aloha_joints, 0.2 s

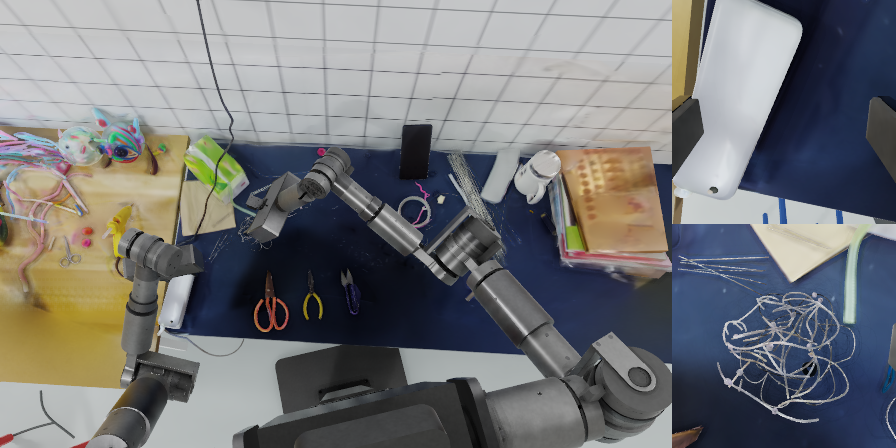R joints 159 -106 -129 -43 50 78 -13, 536 132 123, 16 52 -84, 83 -53 -17, 79. L joints -114 -90 118 -113 -16 133 -37, 439 336 102, 0 0 -100, -1 -100 0, 61. Camera 121 20 1287, 29 -7 -95, -22 -98 0
[-1.994, -1.567, 2.063, -1.969, -0.279, 2.326, -0.644, 0.76, 2.771, -1.854, -2.258, -0.757, 0.864, 1.368, -0.234, 0.99]

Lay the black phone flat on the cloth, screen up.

[-1.994, -1.567, 2.063, -1.969, -0.279, 2.326, -0.644, 0.75, 2.758, -1.828, -2.265, -0.847, 0.827, 1.392, -0.161, 1.00]
